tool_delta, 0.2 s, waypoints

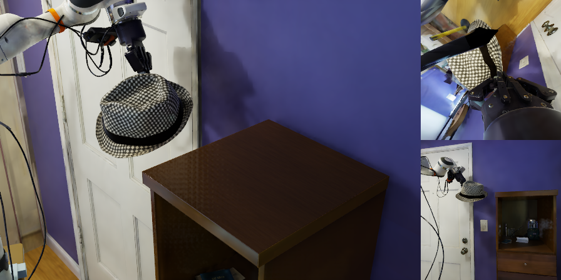R -172 592 1416, 32 83 -46, 27 39 88, 10. Camera 660, 0 48 88, 100 0 0

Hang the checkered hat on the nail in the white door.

R538527486489498514490
